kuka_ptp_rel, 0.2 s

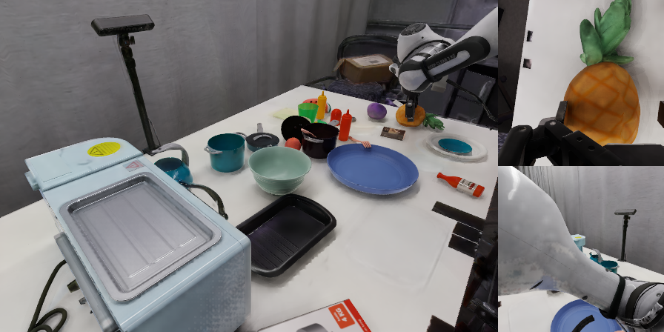R joints -47 61 8 -60 -39 129 -33, 552 -618 55, -12 -43 -89, -22 89 -40, 88. Camera 312 577 498, 57 -62 -54, -74 -67 -1

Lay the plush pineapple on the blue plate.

PTP_REL {A1 -0.06, A2 0.33, A3 0.09, A4 0.61, A5 0.21, A6 -0.38, A7 -0.26}
GRIP(88.1)
